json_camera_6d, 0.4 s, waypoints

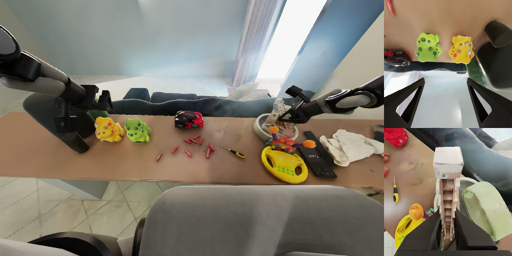R 406 -44 546, -37 26 89, 77 -45 45, 18. L -328 -68 426, -2 28 96, -100 2 -3, 90. Base. Camera 491, 0 -69 -73
{"right": {"position": [0.406, -0.044, 0.546], "rotation": [-0.519, -0.854, 0.030, 0.771, -0.453, 0.448], "gripper": 0.018}, "left": {"position": [-0.328, -0.068, 0.426], "rotation": [0.026, 0.959, -0.281, -0.999, 0.019, -0.029], "gripper": 0.090}, "base": [0.000, 0.000, 0.000]}

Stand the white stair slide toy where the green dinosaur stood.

{"right": {"position": [0.348, -0.111, 0.442], "rotation": [-0.705, -0.690, -0.164, 0.473, -0.630, 0.616], "gripper": 0.000}, "left": {"position": [-0.328, -0.068, 0.426], "rotation": [0.026, 0.959, -0.281, -0.999, 0.019, -0.029], "gripper": 0.090}, "base": [0.000, 0.000, 0.000]}
